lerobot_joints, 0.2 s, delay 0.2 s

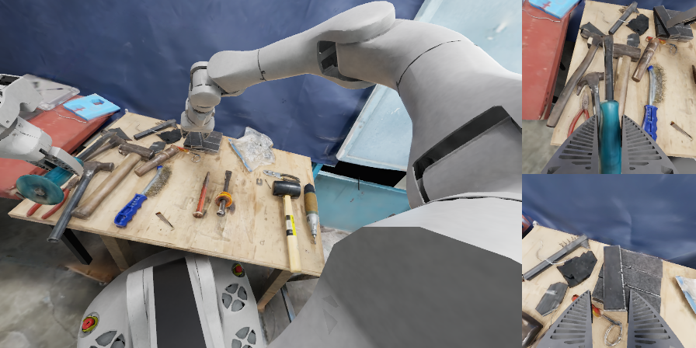R joints 31 -29 -129 -84 150 -6 -43, 564 -151 73, 54 -5 -84, -15 -99 -4, 62. L joints -53 61 135 -113 -127 43 24, 378 188 132, 31 -22 -92, -41 -91 8, 39. Base. Head -27 47. Camera -114 -3 577, 59 -44 -68, -40 -89 23
{"right_j1.pos": 30.9, "right_j2.pos": -29.1, "right_j3.pos": -128.8, "right_j4.pos": -83.8, "right_j5.pos": 150.5, "right_j6.pos": -6.3, "right_j7.pos": -43.3, "right_grip.pos": 52, "left_j1.pos": -52.8, "left_j2.pos": 60.9, "left_j3.pos": 135.3, "left_j4.pos": -113.0, "left_j5.pos": -127.1, "left_j6.pos": 42.6, "left_j7.pos": 23.8, "left_grip.pos": 33, "forward.pos": 0.0, "left.pos": 0.0, "turn_left.pos": 0.0, "pan.pos": -27.4, "tilt.pos": 47.2}

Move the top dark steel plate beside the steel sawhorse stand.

{"right_j1.pos": 30.2, "right_j2.pos": -28.0, "right_j3.pos": -129.0, "right_j4.pos": -81.1, "right_j5.pos": 149.6, "right_j6.pos": -6.9, "right_j7.pos": -42.0, "right_grip.pos": 53, "left_j1.pos": -52.8, "left_j2.pos": 60.9, "left_j3.pos": 135.3, "left_j4.pos": -113.0, "left_j5.pos": -127.1, "left_j6.pos": 42.6, "left_j7.pos": 23.8, "left_grip.pos": 0, "forward.pos": -0.1, "left.pos": 0.0, "turn_left.pos": 0.0, "pan.pos": -27.4, "tilt.pos": 47.1}
